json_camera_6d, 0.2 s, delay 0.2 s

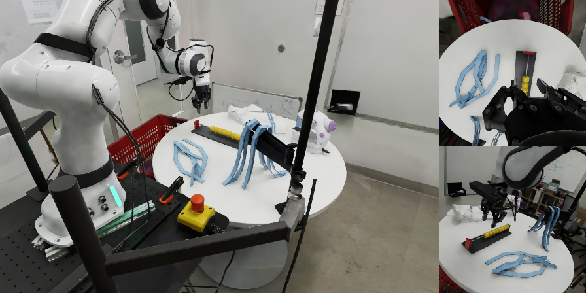R -84 -184 1283, 3 79 61, 54 -53 66, 56. Camera 687, 0 -84 -54
{"arm": {"position": [-0.084, -0.184, 1.283], "rotation": [-0.842, -0.310, 0.442, 0.539, -0.525, 0.658], "gripper": 0.056}}

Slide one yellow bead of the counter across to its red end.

{"arm": {"position": [-0.031, -0.110, 1.326], "rotation": [-0.825, -0.326, 0.462, 0.564, -0.539, 0.626], "gripper": 0.056}}
